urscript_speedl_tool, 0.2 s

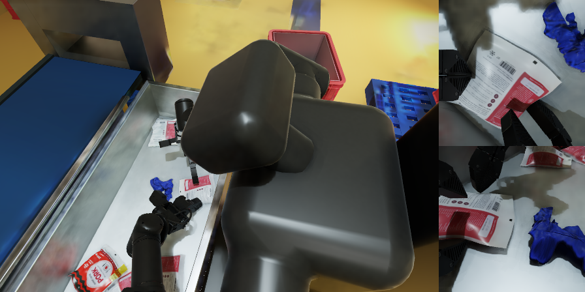R -108 959 475, 17 66 -73, -15 75 64, 61. L -89 961 364, 37 82 43, 54 -57 62, 0. Camera 995, 0 82 57, 100 0 0

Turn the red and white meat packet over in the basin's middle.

speedl(in_tool([0.000, 0.000, 0.000, 0.00, 0.00, 0.00]), a=5) # right
rq_move(112) # right
speedl(in_tool([0.001, 0.000, -0.002, 0.00, 0.00, 0.00]), a=5) # left
rq_move(255) # left
